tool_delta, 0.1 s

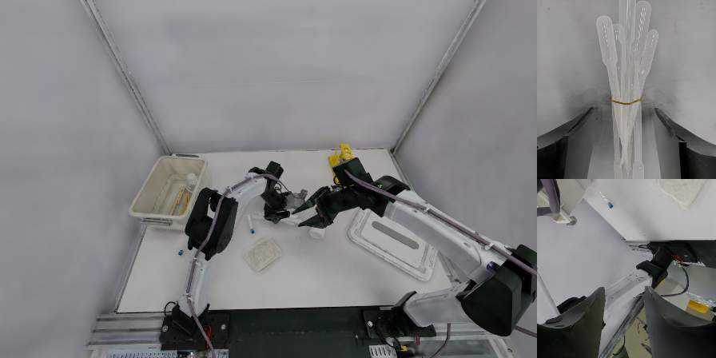R 83 571 321, -70 70 14, 46 59 -66, 33. L 31 777 447, 50 87 -8, -18 1 -98, 50. Camera 802, -1 77 63, 100 2 0

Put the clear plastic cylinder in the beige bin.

R500500500500500500501 L492501506501499496501
